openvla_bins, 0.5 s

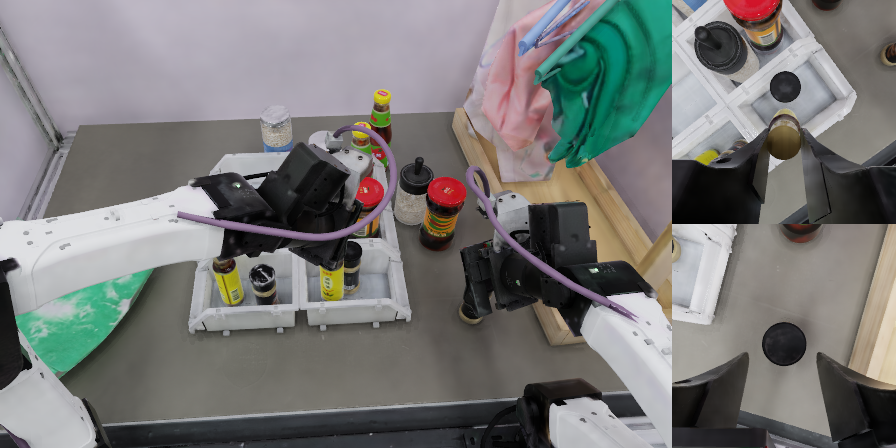R 235 99 782, -25 -1 97, 93 -27 24, 70. L -5 32 749, 39 0 92, 84 42 -35, 28. Camera 765, 0 -65 -76

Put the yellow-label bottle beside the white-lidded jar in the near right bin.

127 128 134 128 128 128 210 128 135 136 128 128 128 0
